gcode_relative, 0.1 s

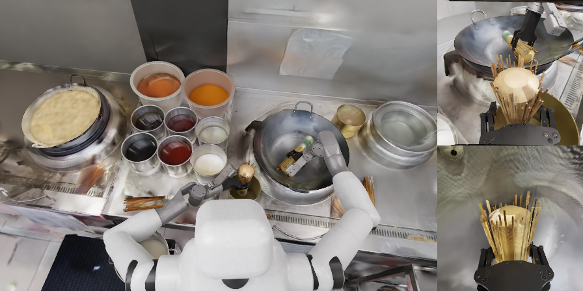R 548 -348 141, 24 23 -94, 63 70 33, 54. L 445 -93 186, 48 -81 -35, -86 -51 1, 71. Camera -93 42 1293, 54 -2 -84, -3 -100 1

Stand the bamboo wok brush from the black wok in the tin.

T1 G91 G1 X0.8 Y-0.4 Z8.6 A-0.1 B-0.2 C0.1 S13.1
T2 G91 G1 X-5.1 Y8.8 Z4.2 A0.0 B-0.1 C0.3 S72.2
